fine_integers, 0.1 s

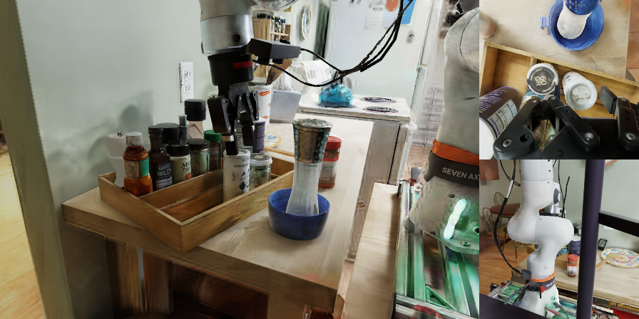R 368 160 131, -17 0 -98, 1 100 0, 62. Camera 122 651 301, 42 -84 -34, -89 -46 3
36767,16017,13101,-99,-29660,-65,6210

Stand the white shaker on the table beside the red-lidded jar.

37196,16222,11143,-80,-29656,-49,6182
